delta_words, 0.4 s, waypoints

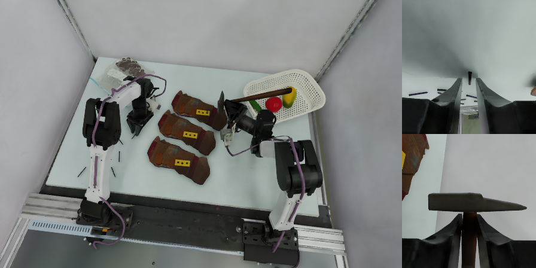R 121 790 543, -81 8 58, -6 -100 6, 20. L -271 939 497, -12 97 -19, 85 0 -53, 20. Camera 955, 2 89 46, 100 -2 0

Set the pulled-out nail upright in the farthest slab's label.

R close 20 L down 12 near 2 tipnear 1 cw 1
